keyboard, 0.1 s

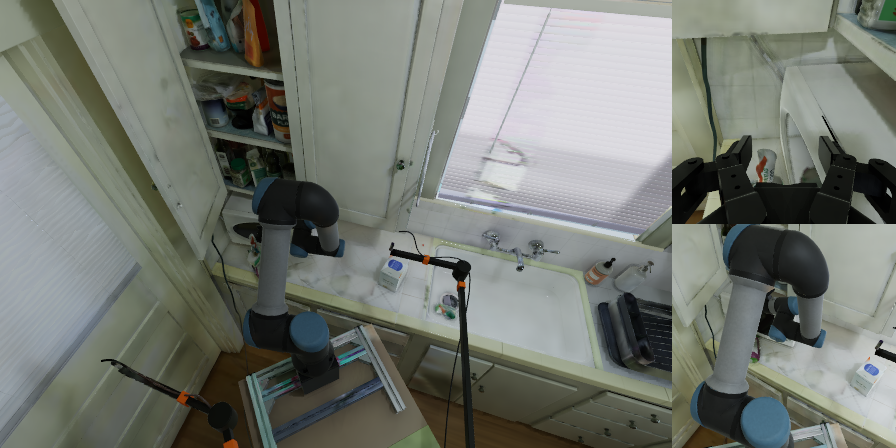R -335 1132 1004, -82 45 35, 37 -4 93, 59. Camera 1433, 0 75 66, 100 0 0

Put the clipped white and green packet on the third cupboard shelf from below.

> d4 f17 s7 q1 j2 x1
